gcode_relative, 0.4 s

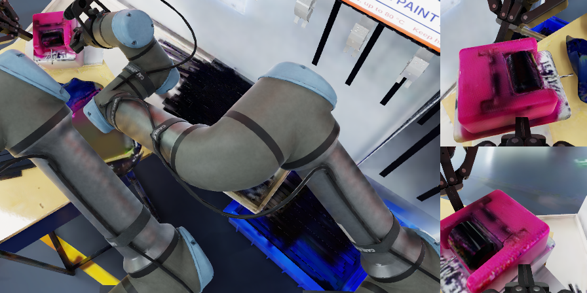R 689 412 931, 42 63 -66, 83 -56 0, 0. L 670 540 935, -3 -66 -75, -100 4 0, 0. Camera 44 39 1903, 33 1 -94, 2 -100 0

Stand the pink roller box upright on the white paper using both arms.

T1 G91 G1 X2.8 Y-12.4 Z-0.4 A0.0 B0.0 C0.0 S0.2
T2 G91 G1 X-2.3 Y12.5 Z1.5 A0.0 B0.0 C0.0 S0.0
